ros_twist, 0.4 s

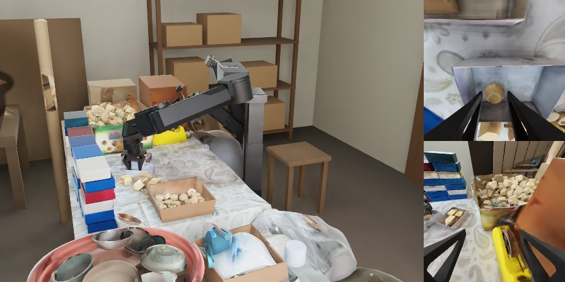R 400 -215 196, 93 0 -37, 1 -100 3, 99. L 568 159 22, 0 0 -100, -98 22 0, 44. Base. Camera 386 1969 816, -9 -94 -34, -100 9 0

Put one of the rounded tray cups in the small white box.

right_twist: {linear: {x: 0.000, y: 0.000, z: 0.000}, angular: {x: 0.00, y: 0.00, z: 0.00}}
right_gripper: {position: 0.099}
left_twist: {linear: {x: 0.001, y: 0.001, z: 0.051}, angular: {x: 0.01, y: 0.02, z: 0.05}}
left_gripper: {position: 0.043}
cmd_vel: {linear: {x: 0.000, y: 0.000}, angular: {z: 0.000}}
